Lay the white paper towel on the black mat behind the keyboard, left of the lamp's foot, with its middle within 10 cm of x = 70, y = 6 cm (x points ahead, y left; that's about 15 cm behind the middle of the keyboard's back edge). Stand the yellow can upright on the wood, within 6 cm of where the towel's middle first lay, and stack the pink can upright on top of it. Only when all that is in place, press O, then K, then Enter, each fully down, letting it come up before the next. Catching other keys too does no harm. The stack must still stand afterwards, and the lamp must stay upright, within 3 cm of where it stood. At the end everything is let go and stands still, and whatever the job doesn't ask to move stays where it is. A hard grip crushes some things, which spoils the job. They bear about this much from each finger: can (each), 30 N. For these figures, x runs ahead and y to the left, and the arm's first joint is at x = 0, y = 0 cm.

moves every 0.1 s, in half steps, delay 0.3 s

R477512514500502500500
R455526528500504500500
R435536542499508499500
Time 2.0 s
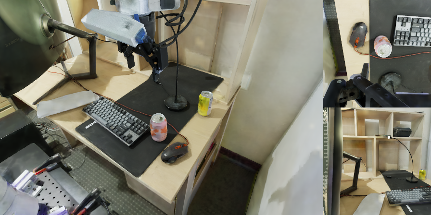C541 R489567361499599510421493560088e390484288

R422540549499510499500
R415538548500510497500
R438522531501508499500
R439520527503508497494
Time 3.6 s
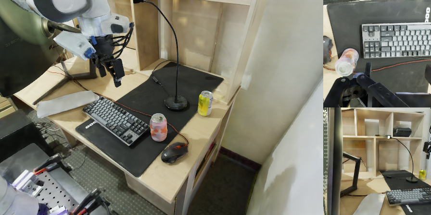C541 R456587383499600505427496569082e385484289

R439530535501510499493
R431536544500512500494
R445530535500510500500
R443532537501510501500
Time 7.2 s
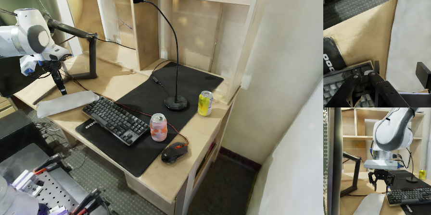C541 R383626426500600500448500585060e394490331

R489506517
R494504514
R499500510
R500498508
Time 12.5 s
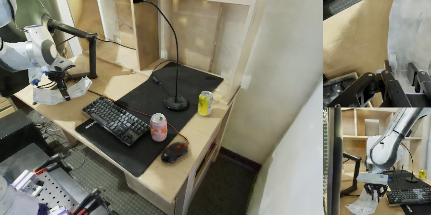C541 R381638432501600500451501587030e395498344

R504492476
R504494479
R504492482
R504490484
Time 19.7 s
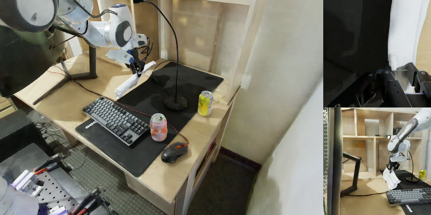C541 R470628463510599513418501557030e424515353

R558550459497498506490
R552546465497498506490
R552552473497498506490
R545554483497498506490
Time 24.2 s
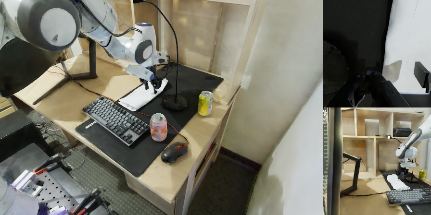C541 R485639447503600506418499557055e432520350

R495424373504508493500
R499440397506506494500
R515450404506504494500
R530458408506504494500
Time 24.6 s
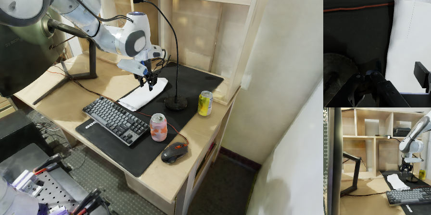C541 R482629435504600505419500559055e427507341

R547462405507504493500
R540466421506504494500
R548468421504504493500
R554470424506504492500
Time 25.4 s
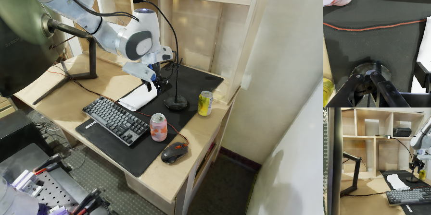C541 R496624416506600508421499562054e426500331

R577470449506504492500
R565470458506504492500
R575472471506504494509
R584476482506504494509
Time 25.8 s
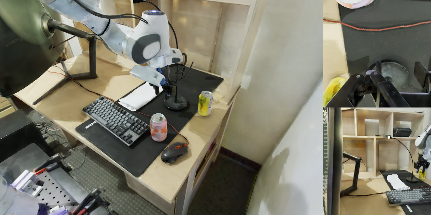C541 R505623409507599509422500563054e428500328

R596478489506506494507
R581484490504504496500
R581488499503504497510
R585486509503504497510
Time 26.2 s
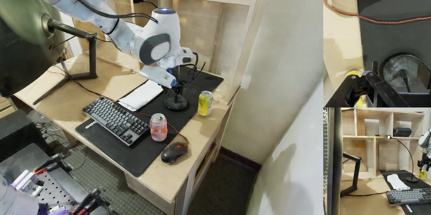C541 R516620406510599512423500564064e431501328

R595484516501504496510
R579484512
R583486516500504497515
R582486520501504499515
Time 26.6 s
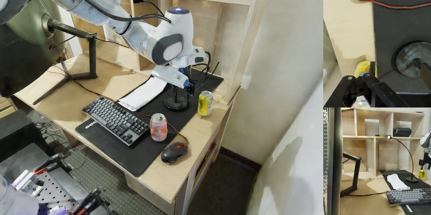C541 R527619408511598514425500566074e436505329

R585484523501504499515
R579484523503504497507
R562486514
R552486510
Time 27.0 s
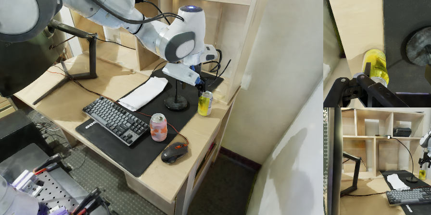C541 R537618411512598514426499567089e441512332

R545484509
R542482506
R538482504
R535482502
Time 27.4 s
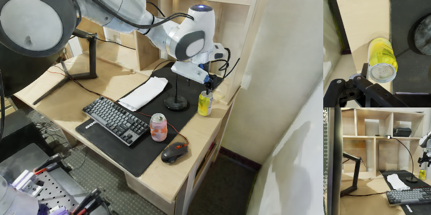C541 R544618415512598515426499568089e445518334

R533484502
R531484500500502497500
R531484500
R527484499
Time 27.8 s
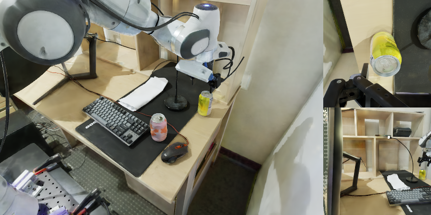C541 R548618416512598515426499568089e448521336

R521484496
R516482493
R513482490
R510482490
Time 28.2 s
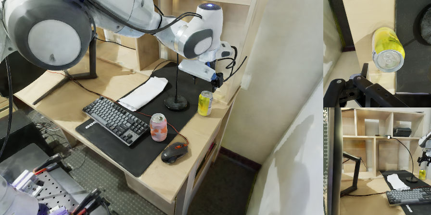C541 R550618418512598516427498568089e449524336

R509484492
R504488493
R499492496
R497496497
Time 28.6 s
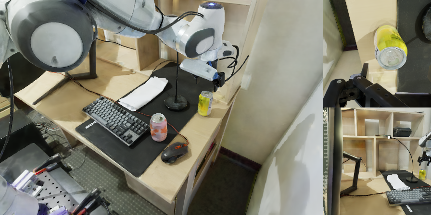C541 R552617417513598516427499568089e449524337

R494498497
R494498497
R496498499
R494498497
R494498497
R496498496
R496498496
R496500496
R496502499
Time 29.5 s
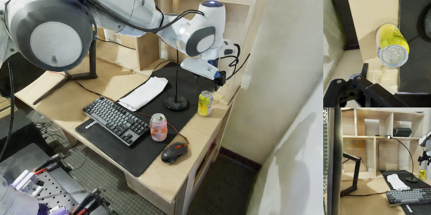C541 R552616417514598515427500568089e449524337

hold
hold
hold
hold
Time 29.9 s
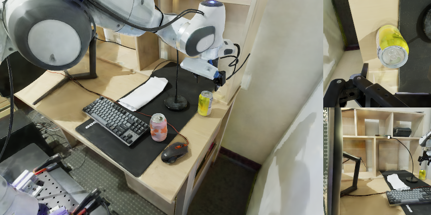C541 R552616416513598515427500568089e449524336

hold
R510514510
R515528518
R521548521
R525566523
R528574523
R530572521
R530562521503502494500
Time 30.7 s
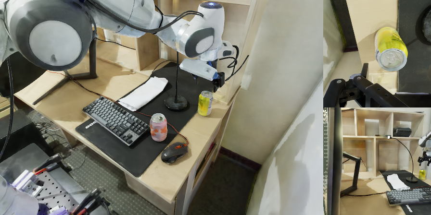C541 R551619417512598514427499568089e449525337

R528550520503502494500
R527540519503502494500
R525530517503502494500
R524526516503502494500
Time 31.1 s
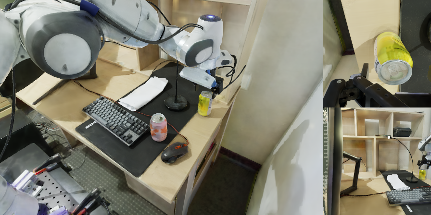C541 R551628417512598514427499568089e451530339

R523526514504502496500
R521530516
R520532514
R520528514
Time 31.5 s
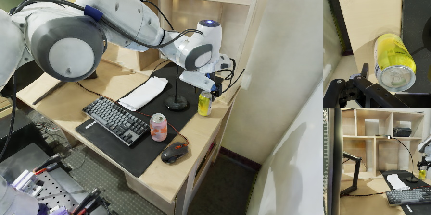C541 R551631417512598514427500568089e452531339

R521522513
R521516513
R521512513
R520512514
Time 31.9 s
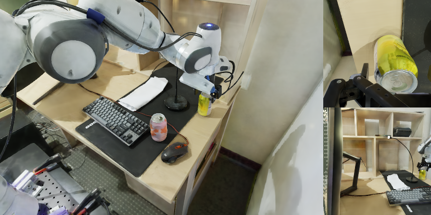C541 R551634417512598514427499568089e452532340

R520512514
R518512513
R514510509
R510506507
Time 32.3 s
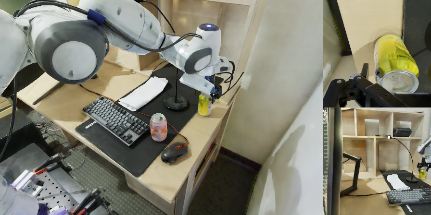C541 R552634418513598514427500568089e452533340

R504502504
hold
R497496500
R496496499
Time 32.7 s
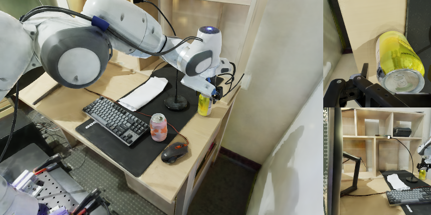C541 R554636419514598515427500568089e453536340

R496498499
R496498499
R496498499
R496498499
R496498499
R496498499
R496498499
R494498497
R494498497
R496498496
R496498496
R496498496
R496498496
R496498496499500501474
R496498496497500500474
R496482496497500500476
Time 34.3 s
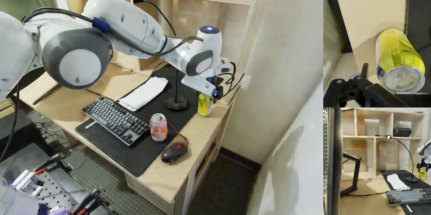C541 R554635419514598516427500569089e453536340

R496464496497500500486
R497438497499500499495
R497418497
R480406486
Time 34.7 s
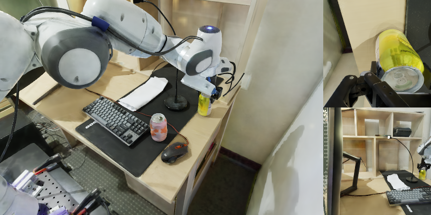C541 R554634419514598515427500569064e453534340

R462404476
R462432476
R469462480
R480488486
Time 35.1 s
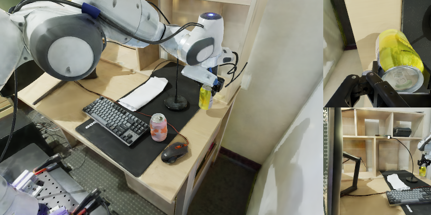C541 R553621419515598516427500569063e450528339

R490504493
R497510497
R501506499
R504502501
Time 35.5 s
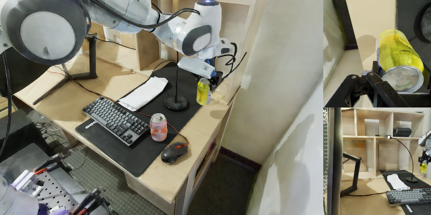C541 R549616417514598515427500568063e447521337

R506498503
R506498503
R507498501
R506498503
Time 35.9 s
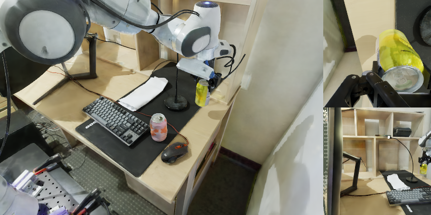C541 R549617416514598514427500569063e447521336

R506498503
hold
hold
hold
R475490489500498500500
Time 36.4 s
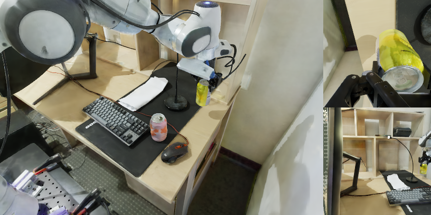C541 R549616416514598515427500569063e447521336

R451482476500496500500
R451482473
R432474463
R420470456499494501500
R407468449499492501500
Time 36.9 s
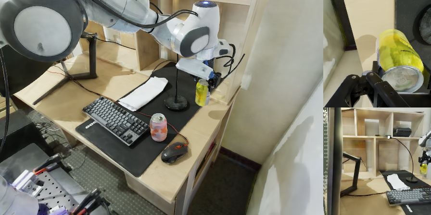C541 R547615416515598515427500569063e445518335

R421476457499492501500
R413476460499492501500
R407476463499490501500
R396476463500490500500
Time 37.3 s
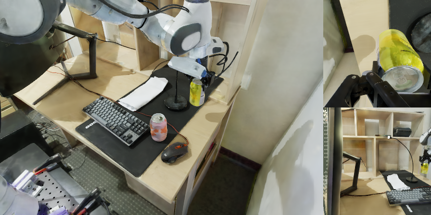C541 R538611411515598515427500568063e439509331

R414480470500490500500
R408480473500490500500
R403482476500490500500
R394484478500488500500
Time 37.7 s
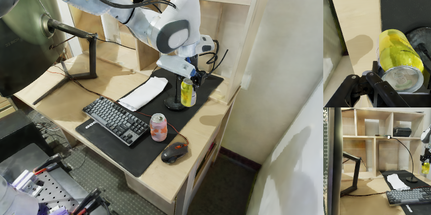C541 R527608407514598515426500567063e432501327

R412486483500490500500
R411486487500490500500
R407488491501490499500
R397490495501490499500
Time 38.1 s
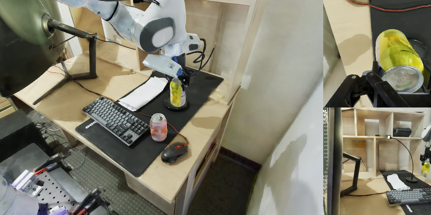C541 R515606404513598515424500565063e424495323

R415492497501492499500
R414494501500494500500
R411494507500494500500
R401498511
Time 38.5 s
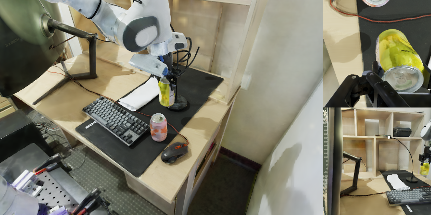C541 R503606404512598516421500562063e417491320

R419496510
R418498514500496497500
R416500515
R408502521500494497500
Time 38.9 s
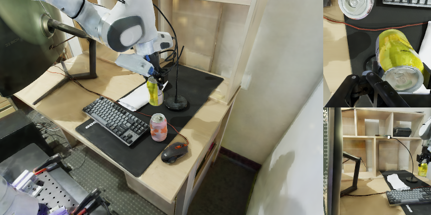C541 R491606406511598516420499560063e411489318

R425502515
R425500515500494497500
R422500515499494496500
R412502519499494496500
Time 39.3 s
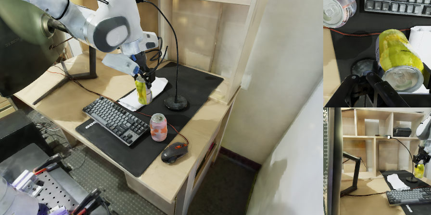C541 R479607409511598517419499559063e407487317

R429500517499496496500
R428500515499496496500
R426500517499494496500
R416502518499494496500
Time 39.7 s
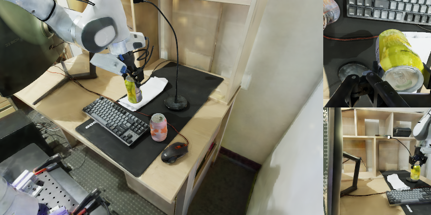C541 R468608413510598517418498557063e403486316

R433500515499494496500
R429500517499494496500
R426500517499494493500
R416502521499494493500
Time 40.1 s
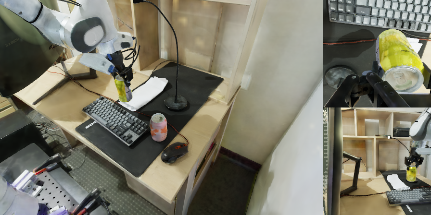C541 R456609416509598518417498556063e400486316

R432502517500494494500
R429500517499494496500
R429500517499494496500
R419502521499494496500
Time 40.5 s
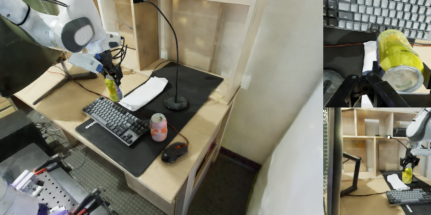C541 R445610419509598518416498554063e398486316

R435500517500496494500
R431502518500494494500
R428502521500494494500
R416504524500494494500
